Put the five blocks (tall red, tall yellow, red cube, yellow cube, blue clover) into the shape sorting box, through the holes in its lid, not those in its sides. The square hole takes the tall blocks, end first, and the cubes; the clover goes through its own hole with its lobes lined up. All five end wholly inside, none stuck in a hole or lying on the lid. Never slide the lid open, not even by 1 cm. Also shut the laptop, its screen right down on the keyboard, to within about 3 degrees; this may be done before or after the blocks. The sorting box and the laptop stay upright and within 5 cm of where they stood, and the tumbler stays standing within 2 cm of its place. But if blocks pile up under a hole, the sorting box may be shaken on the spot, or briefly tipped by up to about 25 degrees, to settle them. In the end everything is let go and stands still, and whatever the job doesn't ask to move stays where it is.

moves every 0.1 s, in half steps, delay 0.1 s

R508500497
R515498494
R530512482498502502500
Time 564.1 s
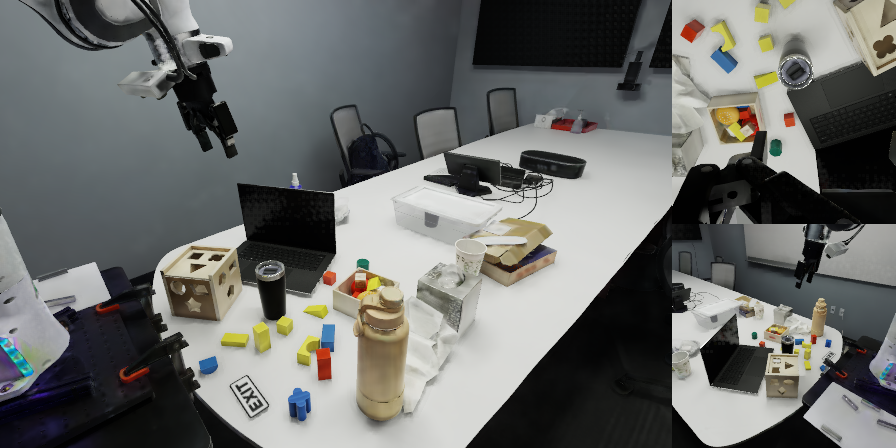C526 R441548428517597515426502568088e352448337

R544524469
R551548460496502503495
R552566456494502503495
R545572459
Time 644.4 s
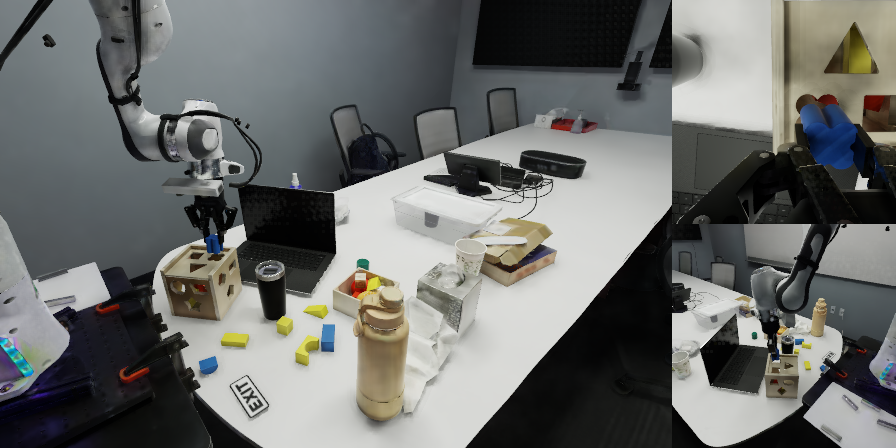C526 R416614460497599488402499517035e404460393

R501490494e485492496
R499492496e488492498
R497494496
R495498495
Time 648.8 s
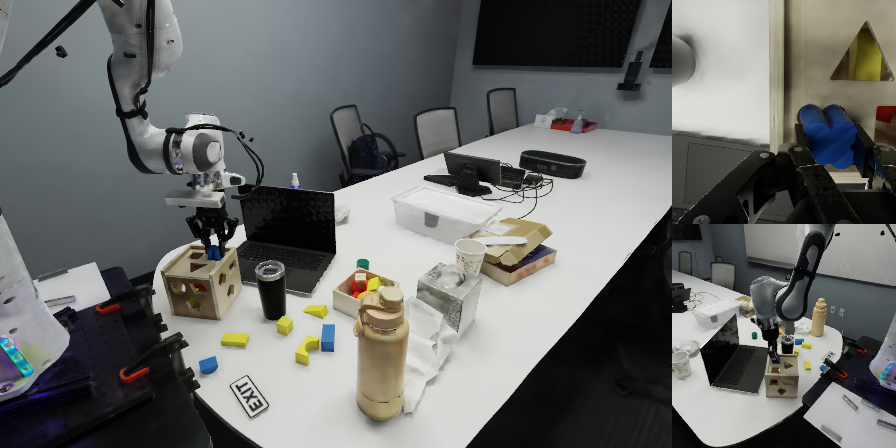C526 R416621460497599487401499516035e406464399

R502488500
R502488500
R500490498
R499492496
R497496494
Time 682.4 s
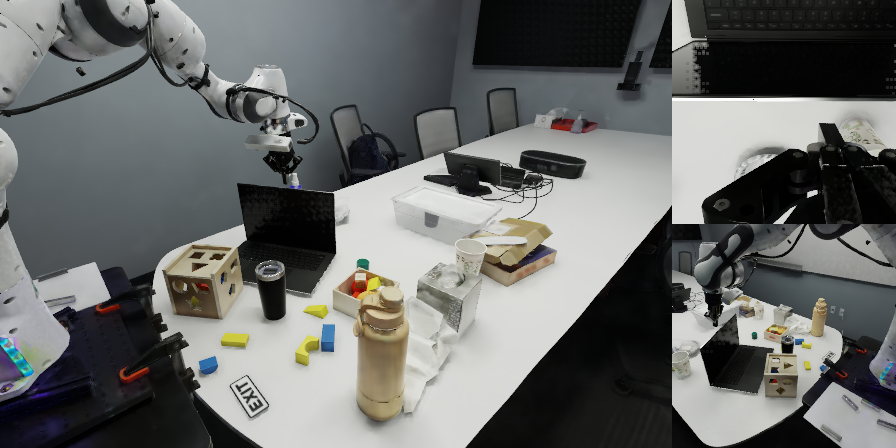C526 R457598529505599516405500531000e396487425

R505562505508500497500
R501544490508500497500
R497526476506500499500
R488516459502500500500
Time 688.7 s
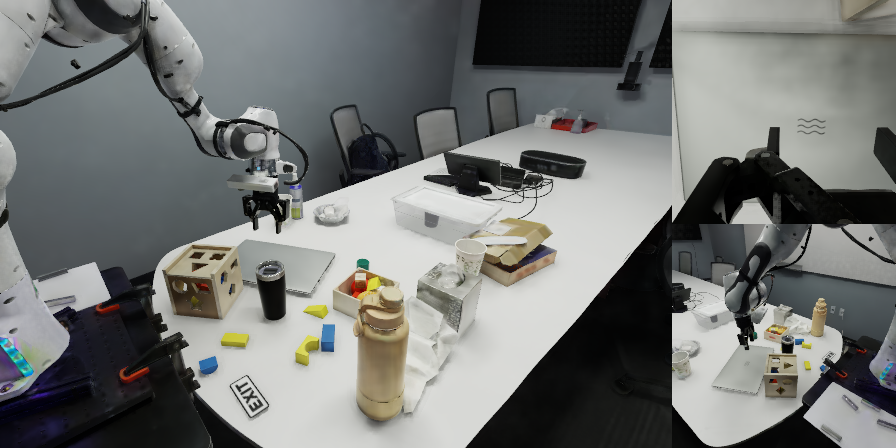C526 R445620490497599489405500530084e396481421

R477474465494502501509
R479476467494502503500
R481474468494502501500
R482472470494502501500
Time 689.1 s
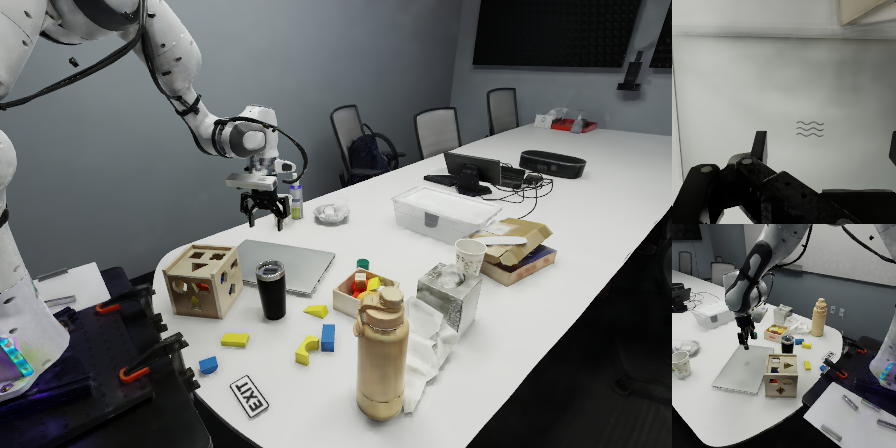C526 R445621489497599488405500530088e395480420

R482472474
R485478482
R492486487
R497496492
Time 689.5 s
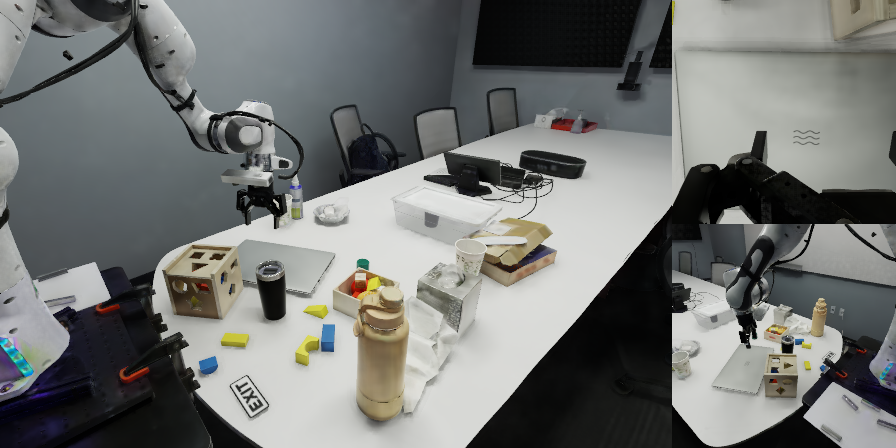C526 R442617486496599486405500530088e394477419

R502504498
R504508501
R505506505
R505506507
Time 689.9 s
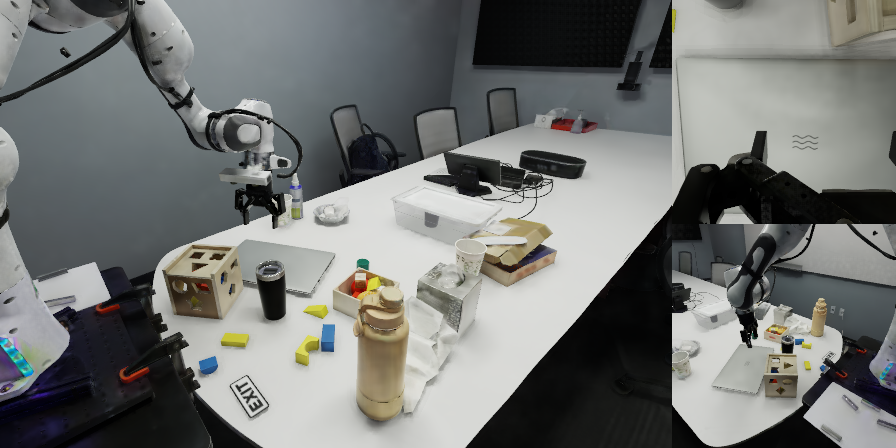C526 R442617485496599486405500531088e393476418

R505506507
R505506507
R505506507
R505506507
R505506507
R505504507
R503504506
R503502504
hold
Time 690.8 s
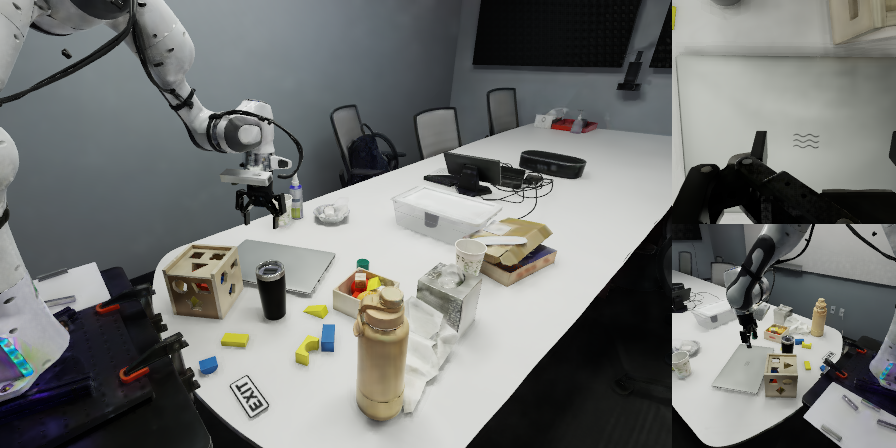C526 R443617485496599486405501530088e394477419

hold
hold
hold
hold
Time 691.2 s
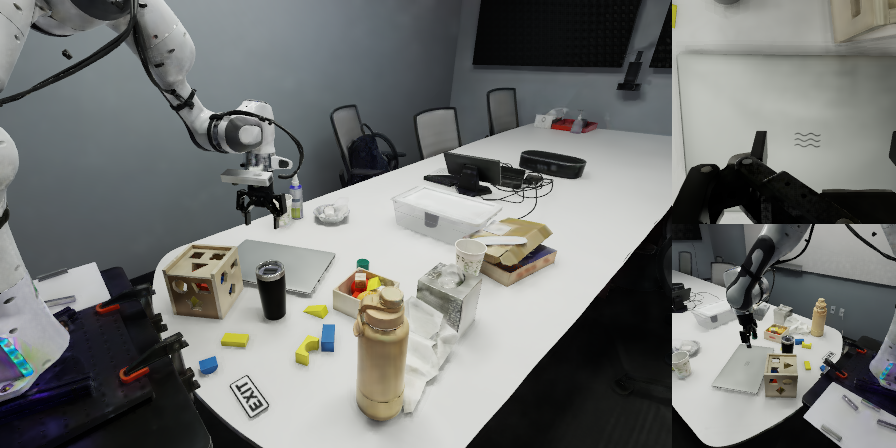C526 R443617485496599486405501531088e394477419

hold
hold
hold
hold
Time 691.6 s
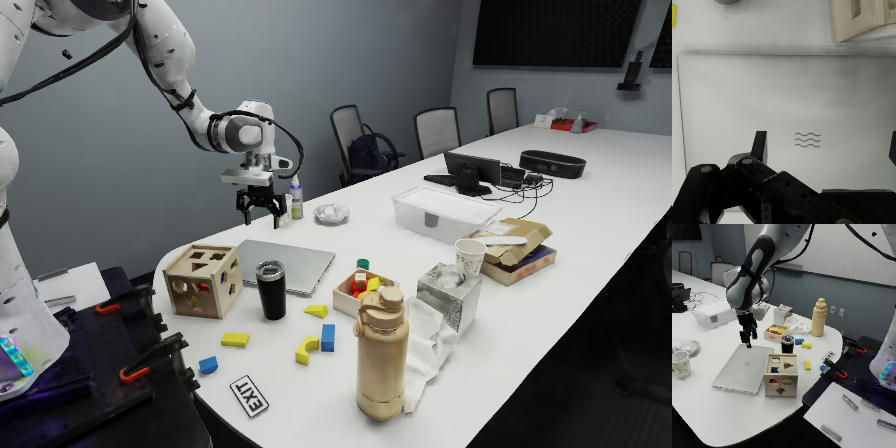C526 R443617485496599486405501531088e394477419

hold
hold
hold
hold
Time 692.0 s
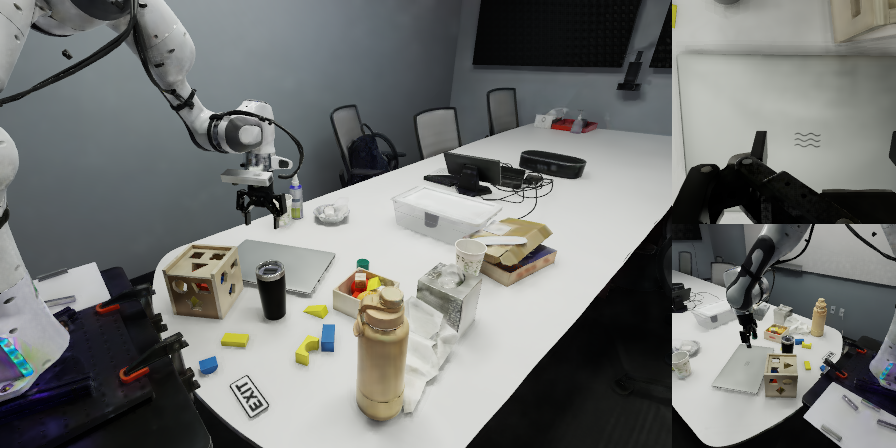C526 R443617486496599486405501531088e394477419

hold
hold
hold
hold
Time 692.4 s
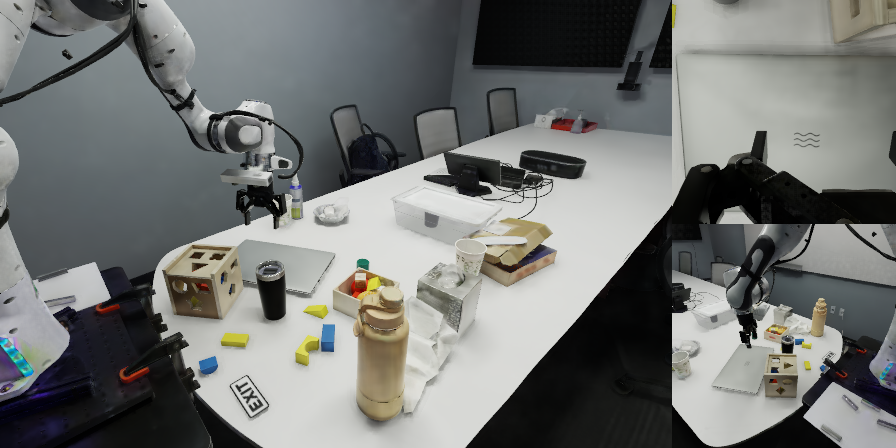C526 R443617486496599486405501530088e394477419

done
